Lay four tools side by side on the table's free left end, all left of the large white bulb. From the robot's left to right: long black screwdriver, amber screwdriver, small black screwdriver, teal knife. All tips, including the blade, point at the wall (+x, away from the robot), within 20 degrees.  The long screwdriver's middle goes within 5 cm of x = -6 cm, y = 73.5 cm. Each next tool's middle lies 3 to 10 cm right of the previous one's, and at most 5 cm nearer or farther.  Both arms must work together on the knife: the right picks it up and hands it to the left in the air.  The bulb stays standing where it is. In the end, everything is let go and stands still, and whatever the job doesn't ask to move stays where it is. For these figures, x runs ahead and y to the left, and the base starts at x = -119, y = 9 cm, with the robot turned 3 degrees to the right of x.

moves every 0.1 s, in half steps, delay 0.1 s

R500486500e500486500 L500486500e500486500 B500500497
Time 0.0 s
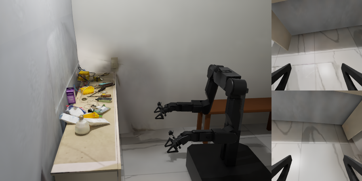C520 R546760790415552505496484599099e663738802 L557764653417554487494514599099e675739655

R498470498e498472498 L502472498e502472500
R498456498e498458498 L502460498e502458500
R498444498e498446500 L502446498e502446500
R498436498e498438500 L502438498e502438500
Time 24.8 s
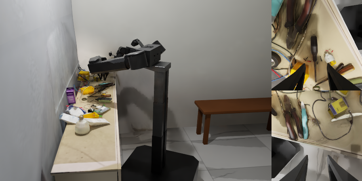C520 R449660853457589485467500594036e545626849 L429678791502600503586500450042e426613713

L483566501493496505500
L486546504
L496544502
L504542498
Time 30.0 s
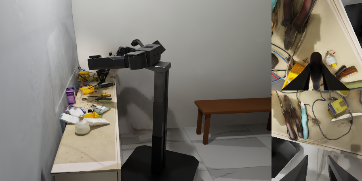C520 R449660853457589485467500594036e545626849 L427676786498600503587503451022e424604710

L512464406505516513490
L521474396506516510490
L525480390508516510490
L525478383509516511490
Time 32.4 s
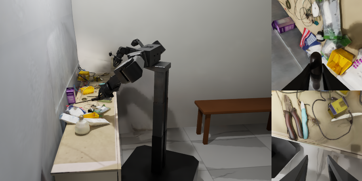C520 R449660853457589485467500594036e545626849 L439664649436569533549570448022e497582581

L521518354484496492490
L508500354485498495490
L512500354483502490490
L515500350479506485490e523438525
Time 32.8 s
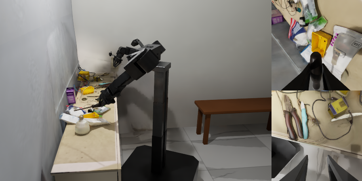C520 R449660853457589485467500594036e545626849 L445666626444576532550562440022e512570584

L518496351480510483490e506440526
L520496346476514480490
L518492343474514480490
L518492343472516479490
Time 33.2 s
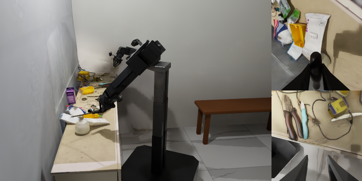C520 R449660853457589485467500594036e545626849 L450666602461586531548548427022e513561587

L522492345469518478490
L523492347469520478490
L521496354469524478490e444488502
L520504357467526479490e435498499
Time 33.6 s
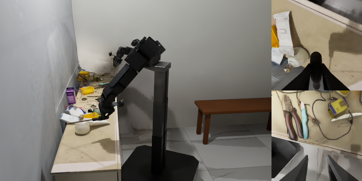C520 R449660853457589485467500594036e545626849 L456665577480596521538527411022e508559588

L525510359464528476490
L524526366464526482490
L529544373466524482490
L523576401474516485490
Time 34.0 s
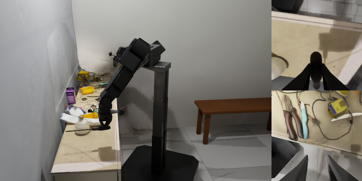C520 R449660853457589485467500594036e545626849 L460670556494600503520504402022e498563587

L514594425481510491490
L513590458488508492490e416568492
L504572474494502496490e420558501
L513548479495500493490
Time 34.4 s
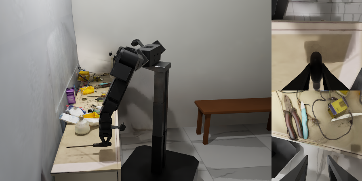C520 R449660853457589485467500594036e545626849 L461691547498600494511495401022e483576584

L515530474493500494490
L509514479
L505510481e463514509
L501506487e464510508
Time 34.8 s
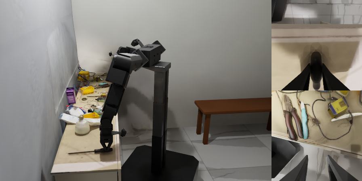C520 R449660853457589485467500594036e545626849 L462695545497600493513494401022e476581584

L507506491497504493490
L502506495
L501506497
L501506497497502497515
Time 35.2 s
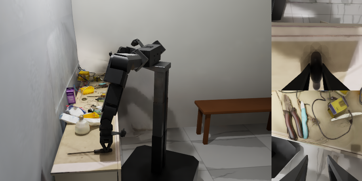C520 R449660853457589485467500595036e545626849 L462695545499600493512493401022e473582585

L501506497497502497515
L498506501499502498513
hold
L503494492
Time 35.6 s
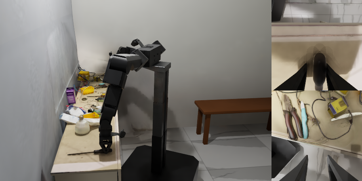C520 R449660853457589485467500595036e545626849 L462697545500600492511492401035e473583585

L505492491
L503494492
L502494495
L502494495
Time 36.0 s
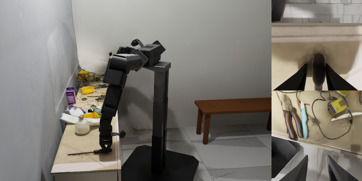C520 R449660853457589485467500595036e545626849 L462697545500600492511492401035e473583585

L501496497
L501496497
L501496497
L502496499
L501496497
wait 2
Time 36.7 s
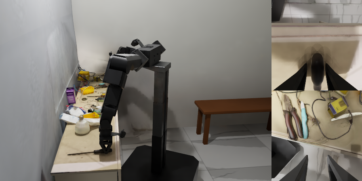C520 R449660853457589485467500595036e545626849 L462696544500600492511492401035e473582585

hold
L500492500
L500484500
L499466503
L494456507e509460507
L493432518503498503500e520436511
L496412528505498502500
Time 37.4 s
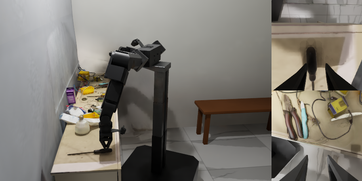C520 R449660853457589485467500595036e545626849 L464687542502599489511489401035e478573587

L483398557508492509500
L479400578509486511500
L472436623513482516500
L469468643513480516500e524430536
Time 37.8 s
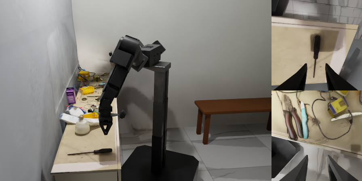C520 R449660853457589485467500595036e545626849 L461666550494599488526490404035e486557591

L471496667519482514500e508450529
L475506667518482512500
L474510665519484514500
L473510663517484515500
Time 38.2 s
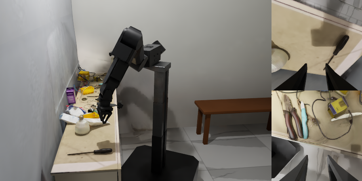C520 R449660853457589485467500594036e545626849 L455665576485599493544501410035e490548596

L472512666517486515500
L472512670518490512500e486512493
L470514671522492510500e479526485
L472516670523496508500
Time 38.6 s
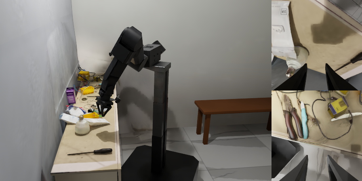C520 R449660853457589485467500594036e545626849 L449667602475597495558511419035e489550595

L476512664523498508500
L473506663524502510500
L473498661527502508500
L472496660528506505500
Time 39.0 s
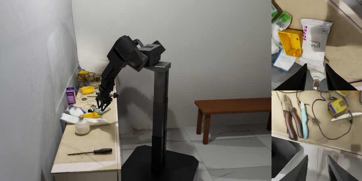C520 R449660853457589485467500594036e545626849 L445670625472596503563520425035e483560591

L471492653526508504500
L474490654526510504500
L477486655525514502500
L480486654524514501500
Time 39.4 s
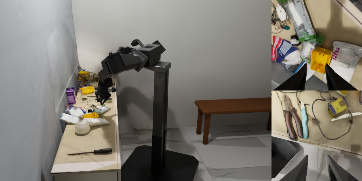C520 R449660853457589485467500594036e545626849 L441670655474595517563530428035e470584588

L479484650520516502500
L483486640516516497500
L478486638513516499500
L482490631507518497500e395616601
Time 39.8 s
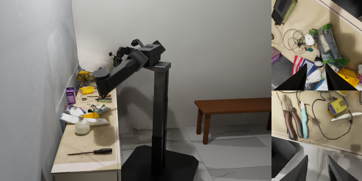C520 R449660853457589485467500594036e545626849 L440669679478594526557534425035e454609594

L493496633501522493500e390586625
L497498636498522490500
L497496636492524492500
L500500634486524493500
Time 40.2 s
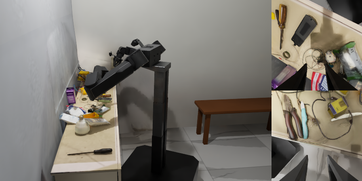C520 R449660853457589485467500594036e545626849 L440669707490596526546528415035e431624623

L507504636484528494500e411458679
L505506635482528494500e427438683
L498512624477526501500
L504522628476524499500
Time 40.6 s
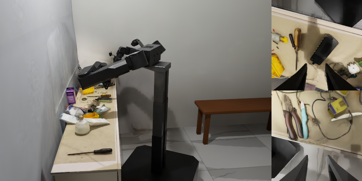C520 R449660853457589485467500594036e545626849 L442671733498599514528514405035e417619657

L510536611478522499500
L504542596481518501500e508462647
L495538561488510503500e507464595
L484530533492504508500
